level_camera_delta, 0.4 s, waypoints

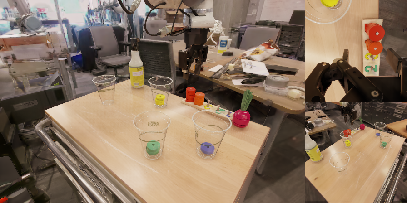R 140 219 608, -1 100 1, 73 0 68, 66. Camera 355, -1 47 88, 100 2 0

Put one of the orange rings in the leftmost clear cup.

R536559504500500499499
